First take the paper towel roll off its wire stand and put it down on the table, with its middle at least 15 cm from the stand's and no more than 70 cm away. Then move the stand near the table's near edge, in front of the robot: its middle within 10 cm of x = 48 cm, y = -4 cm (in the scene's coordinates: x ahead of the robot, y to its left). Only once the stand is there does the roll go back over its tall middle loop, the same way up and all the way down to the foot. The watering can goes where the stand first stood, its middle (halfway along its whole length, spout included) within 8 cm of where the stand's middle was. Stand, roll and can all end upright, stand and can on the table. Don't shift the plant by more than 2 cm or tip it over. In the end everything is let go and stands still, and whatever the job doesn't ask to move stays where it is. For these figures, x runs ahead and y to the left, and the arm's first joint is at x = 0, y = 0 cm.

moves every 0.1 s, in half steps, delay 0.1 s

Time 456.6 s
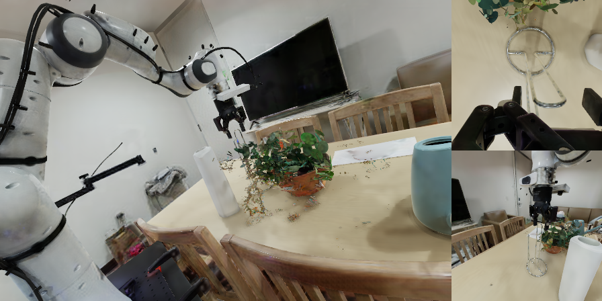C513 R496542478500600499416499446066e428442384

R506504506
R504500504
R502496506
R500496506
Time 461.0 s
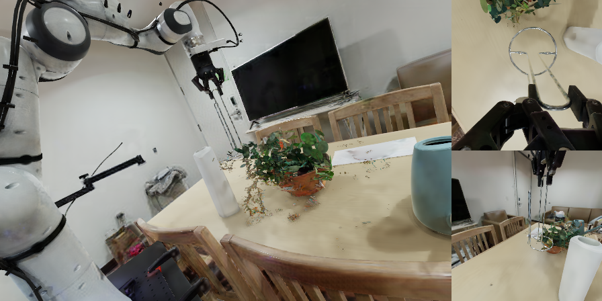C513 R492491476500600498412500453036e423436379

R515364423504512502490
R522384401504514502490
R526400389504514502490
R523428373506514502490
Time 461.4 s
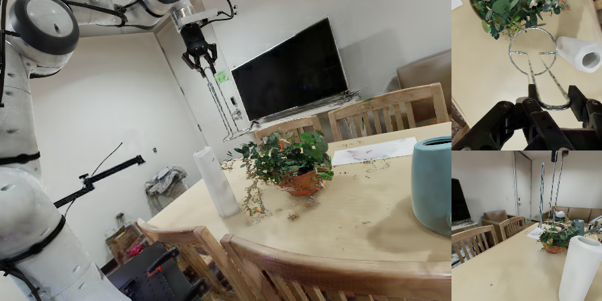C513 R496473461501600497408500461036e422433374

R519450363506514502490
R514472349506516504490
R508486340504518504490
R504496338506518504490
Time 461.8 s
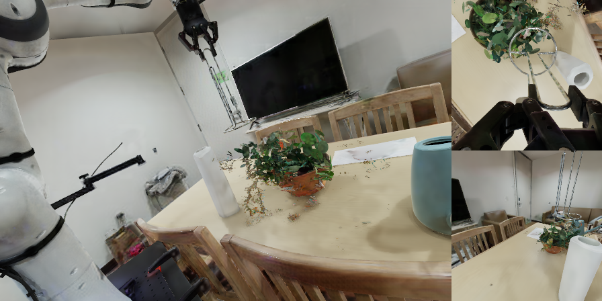C513 R502465440500600497405500470036e417427364

R502500338506516502490
R502508342508516500490
R504514346510516498490
R503524362512514498490
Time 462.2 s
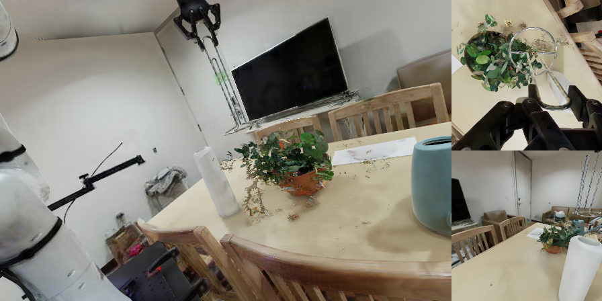C513 R504465417499600495402498480036e411423355

R503530374512512498490
R500534402512508498490
R501536424512506496490
R500530452512502496490
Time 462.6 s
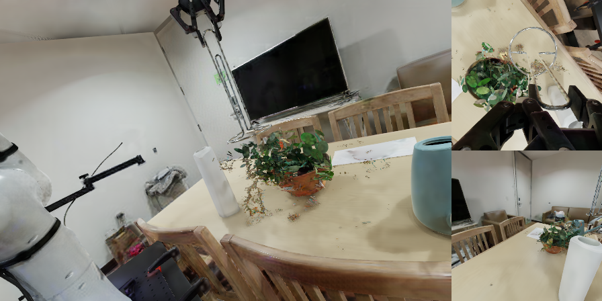C513 R506469395498600495401497489036e403420347

R499524470512500496490
R498516488510498496490
R498508498510496496490
R500502504510496494490
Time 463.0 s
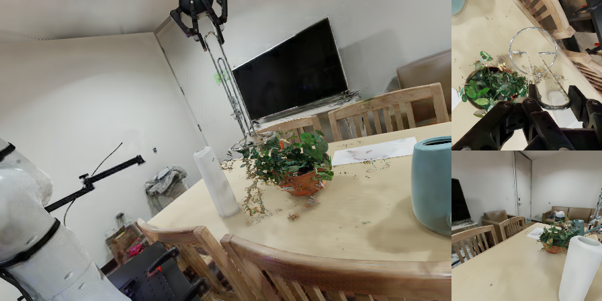C513 R506472391497600495401496490036e401420345

R502500504510496494490
R502500506510496494490
R502500504510496494490
R500500504510498496490
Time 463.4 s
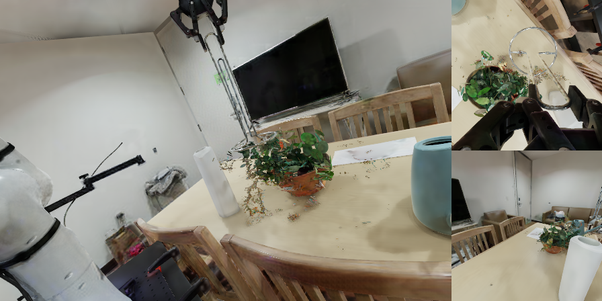C513 R507472391499600497401498489036e400419345

R498500502508498498490
hold
R498500504
R500500506
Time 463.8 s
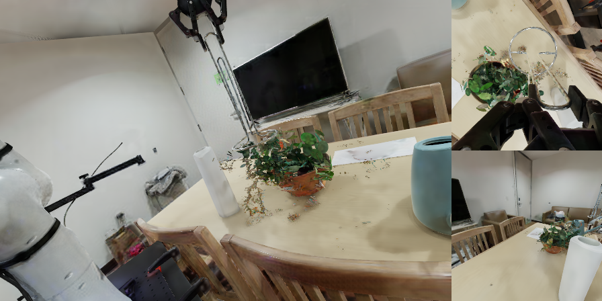C513 R506472391500600500401500489036e398419344

R500500506
R502500504
hold
hold
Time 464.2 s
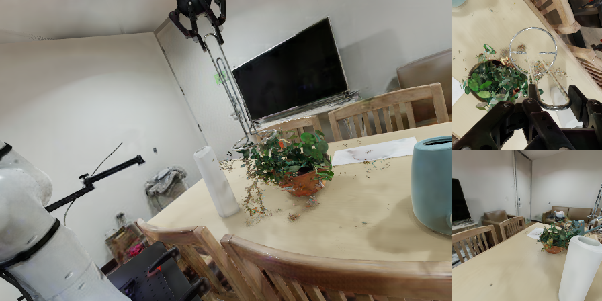C513 R506472392500600500401500488036e398419343

hold
hold
hold
hold
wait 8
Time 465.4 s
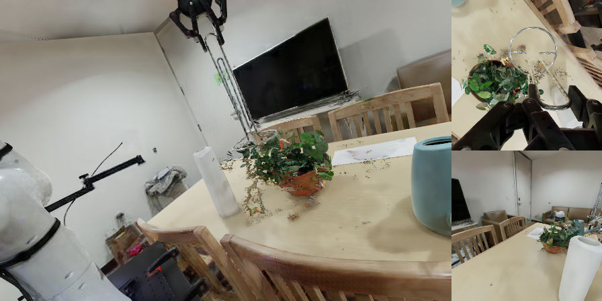C513 R506472392500600500401500488036e398419344

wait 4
R499514484498504500490
R503528470
R506552452498508500490
R508576438498508500490
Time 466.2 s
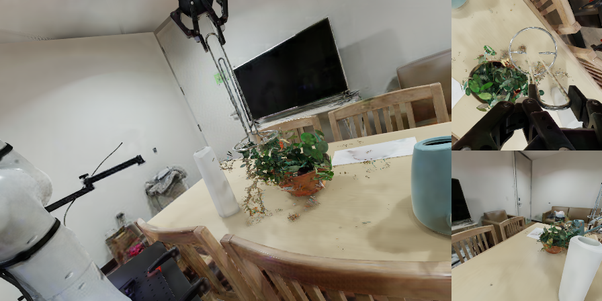C513 R507474390499600500401499490036e399419343

R508604438500508498490
R504624442
R498640460
R493648474498500498490
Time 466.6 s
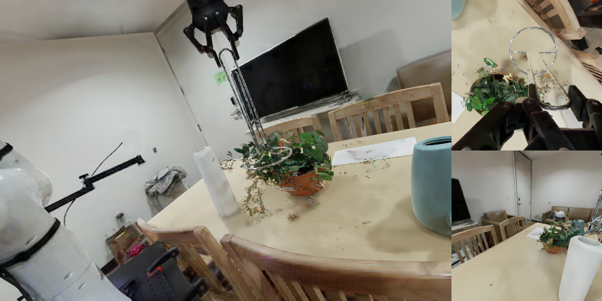C513 R511489383498600501400498495036e399419343

R490652490
R490652500498500496490
R490654508498502496490
R489652516
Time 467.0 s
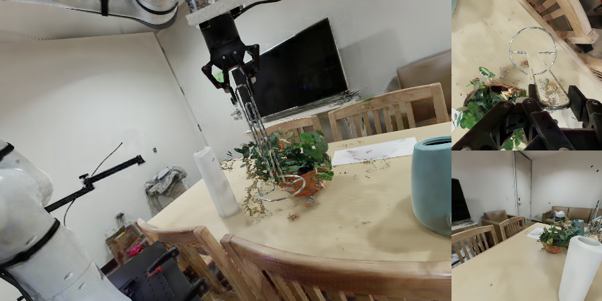C513 R511509383498600500400498496036e401420343

R485638521
R483624521500504498490
R483602519
R485584515
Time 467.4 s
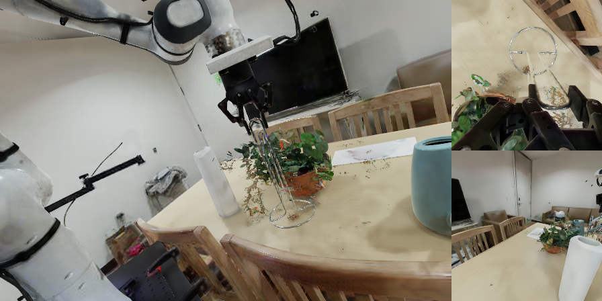C513 R511532386499600499400499496036e407421347

R484564511
R486550509
R486534507
R484524505
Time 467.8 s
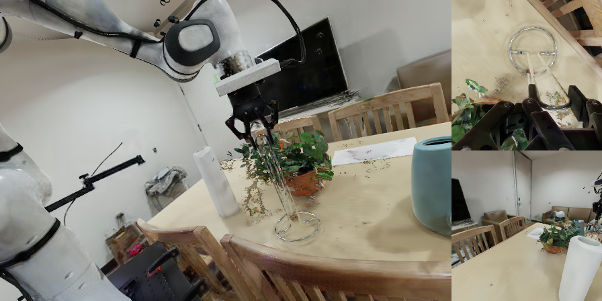C513 R511540387499600499400499497036e411422349

R484516505
R484512505
R484508503
R484508503
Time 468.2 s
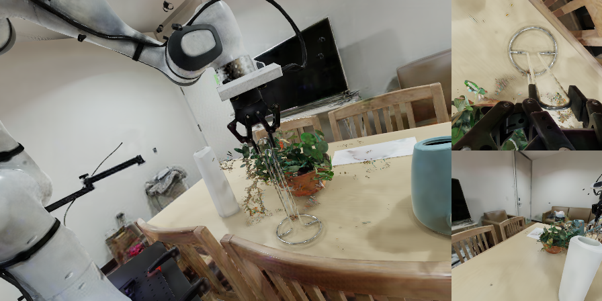C513 R511542387499600499400499497036e412422350

R484506503
R484506503
R484506503
R484504503
R486500501
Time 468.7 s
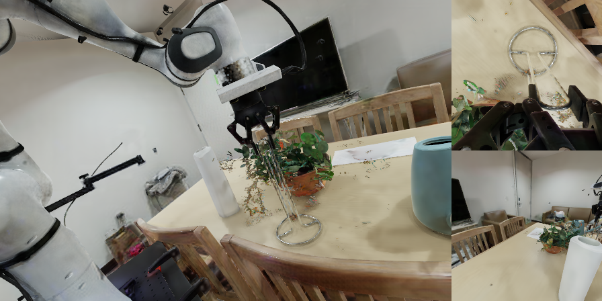C513 R510543388499600500400499497036e411422350

R490496496
R494496494
R498496494
R500496496
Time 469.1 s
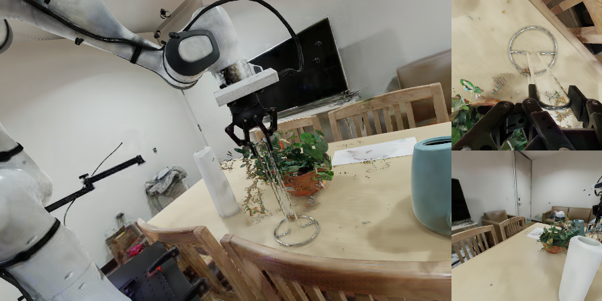C513 R509543388499600500400499498036e410422349

R502496498
hold
hold
hold
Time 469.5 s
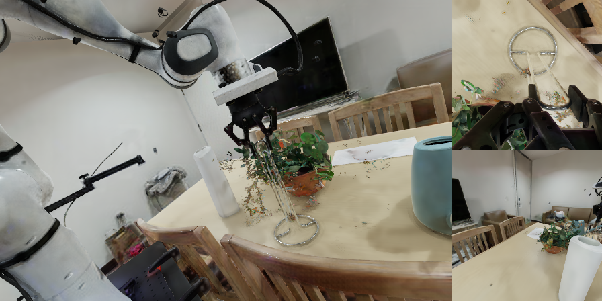C513 R509542388500600500400500498036e410422349

hold
R502500500500500500540
R502500500500500500540
R502498500500500500540
R502498500500500500539
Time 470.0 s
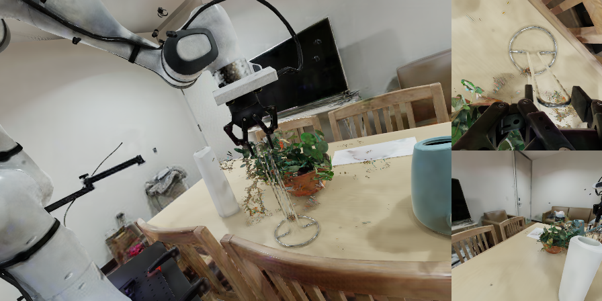C513 R509542388500600500400500498052e410422349

R500478500498500500531
R500458500498500502522
R494432506498500502513
R486414511498500502505
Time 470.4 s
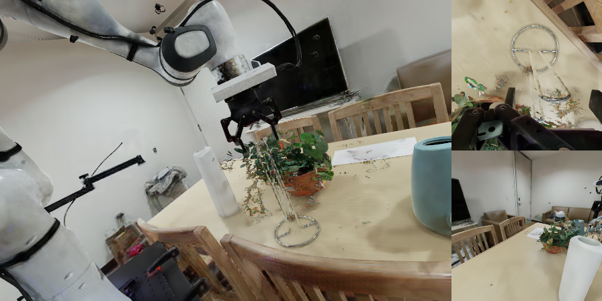C513 R509538388501600501400501498083e407421348

R465406535
R446406558498500504500
R419424591500498504500
R402442614
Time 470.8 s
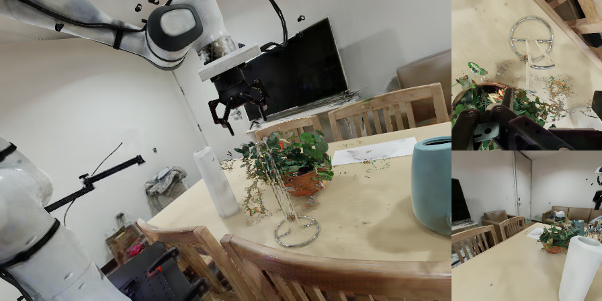C513 R504524396502600502400502497082e401420346

R389468630500500504500
R381490635500500506500
R379508633502500506500
R381518629502500506500
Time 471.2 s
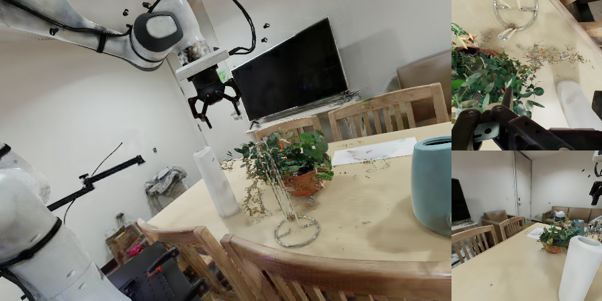C513 R488519418501600504400501495082e395419346

R385524626
R389528630504502502500
R401530624
R410532617
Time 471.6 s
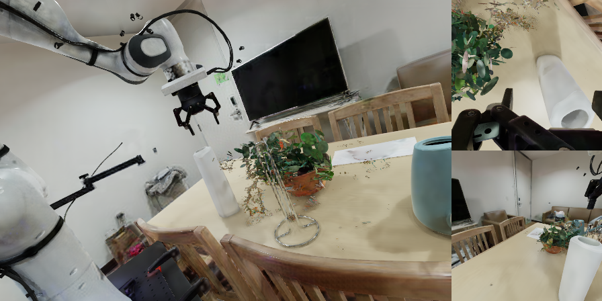C513 R471521437500600506400501494082e394419348

R432530597
R449526580502502502500
R470520561
R482514547
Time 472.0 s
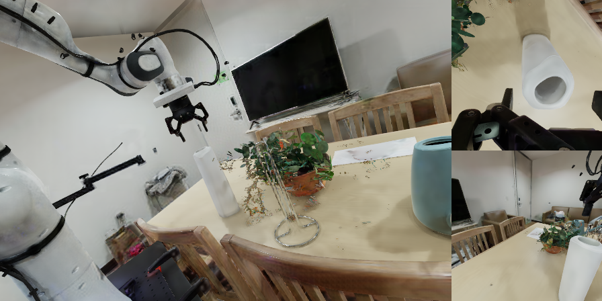C513 R460524449501600507400501494082e394419351

R493510532
R499508524
R501506520
R501506518
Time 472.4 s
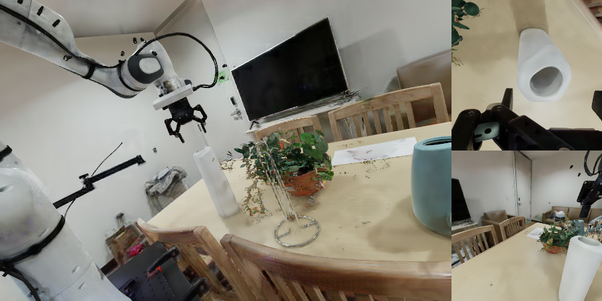C513 R459525451501600507400501494082e395420352

R501506514
R500506510
R502504504
hold
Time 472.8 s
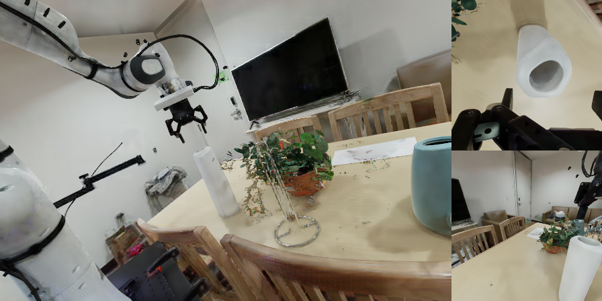C513 R459526453499600507400500495082e396420354

R504498496
R502498496
R500498496
R498498496
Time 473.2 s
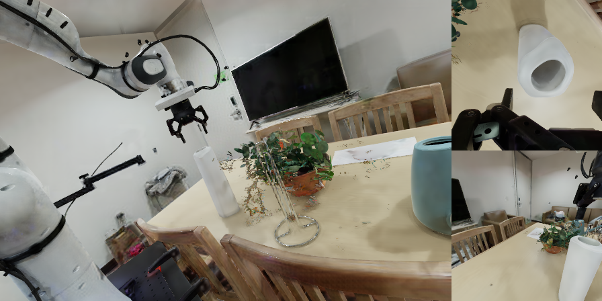C513 R459526453499600507400500495082e397420354

R498498496
R500498496
R500498494
R500498494
R500498494
R500498494
R500498494
R500500494
R500500494
R498502494
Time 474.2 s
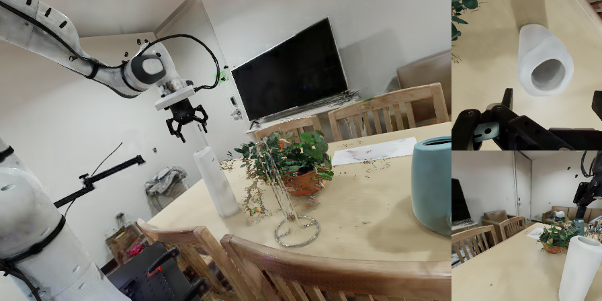C513 R459526453500600507400500495082e397420354

R498502496
R498502496
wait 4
R500514500
R500530500
R500556500
R504578504
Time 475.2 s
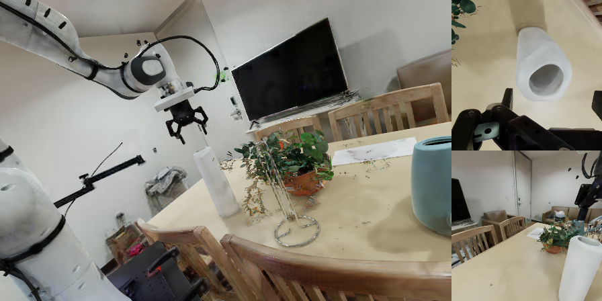C513 R459528452499600506400500495082e397420354

R504586508
R506586510
R507568514
R507554516
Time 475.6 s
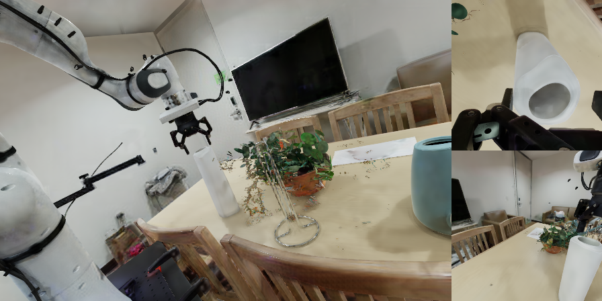C513 R458539450499600506400500495082e399421356

R507536516
R505524516
R505516514
R505510514
